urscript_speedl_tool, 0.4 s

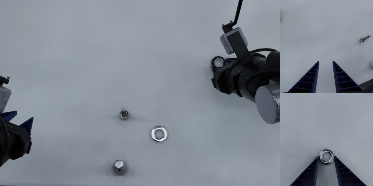R 190 882 330, -31 77 55, 87 0 49, 38. L -230 765 176, 23 77 59, 93 0 -36, 34. Camera 893, 0 96 28, 100 0 0

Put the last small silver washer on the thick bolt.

speedl(in_tool([0.002, 0.001, -0.001, 0.01, -0.02, 0.01]), a=5) # right
rq_move(255) # right
speedl(in_tool([0.000, 0.000, 0.000, 0.00, 0.00, 0.00]), a=5) # left
rq_move(170) # left
